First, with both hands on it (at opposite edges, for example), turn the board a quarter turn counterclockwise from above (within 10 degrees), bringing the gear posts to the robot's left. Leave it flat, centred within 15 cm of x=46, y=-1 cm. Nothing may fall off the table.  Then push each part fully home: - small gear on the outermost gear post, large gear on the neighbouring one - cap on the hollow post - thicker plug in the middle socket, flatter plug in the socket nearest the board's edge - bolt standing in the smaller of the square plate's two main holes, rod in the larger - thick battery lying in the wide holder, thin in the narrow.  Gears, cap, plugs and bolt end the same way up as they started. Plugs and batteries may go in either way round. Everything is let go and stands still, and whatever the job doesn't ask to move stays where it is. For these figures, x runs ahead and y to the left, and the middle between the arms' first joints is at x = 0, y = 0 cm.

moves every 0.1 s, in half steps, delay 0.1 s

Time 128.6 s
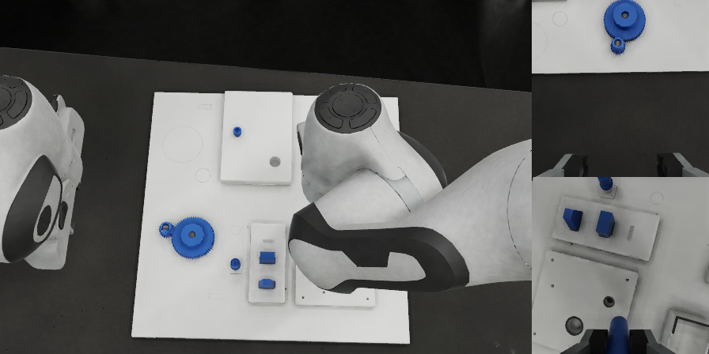C568 R526740329502599490478510597015e568607264 L437729332500600500496500400048e427595253

R534510430
R519526454
R511530471
R508532481
R502524486
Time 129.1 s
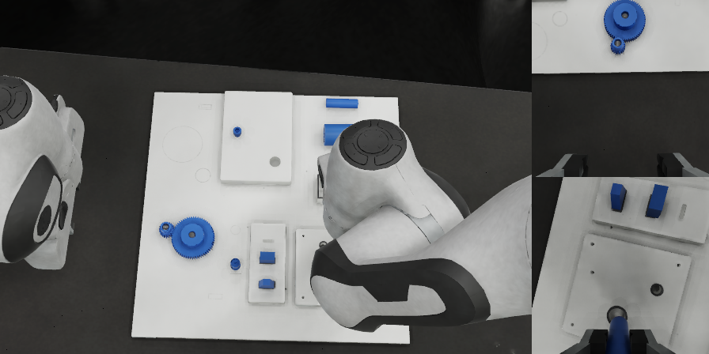C568 R531743320503599488478512597015e569604260 L437729332500600500496500400048e427595253

R501516488
R499510490
R499504492
R499504492
R499504492
R501504492
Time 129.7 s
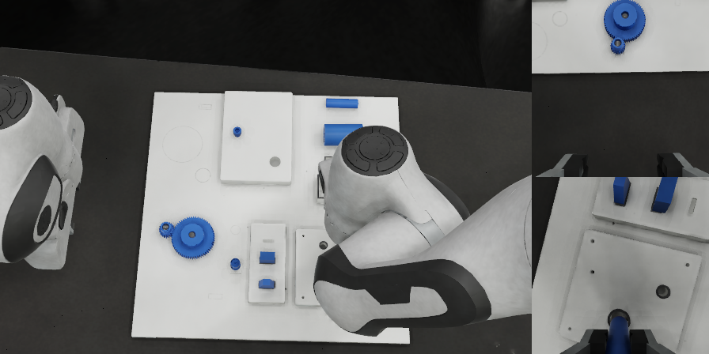C568 R532745319502599488477512597015e570605262 L437729332500600500496500400048e427595253

R501502492
R501502492
R500500496
hold
hold
